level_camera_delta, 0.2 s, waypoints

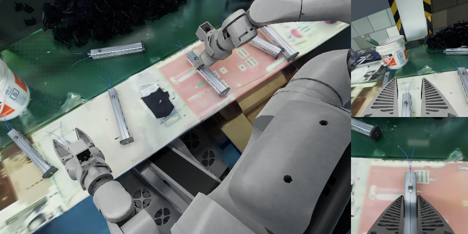R 104 792 544, -22 93 28, 80 0 60, 33. L -344 682 194, -66 40 64, 75 27 61, 63. Base. Camera 834, 0 93 36, 100 0 0

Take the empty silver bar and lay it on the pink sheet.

R500509500500500500467 L481513482501496493501 B500500500
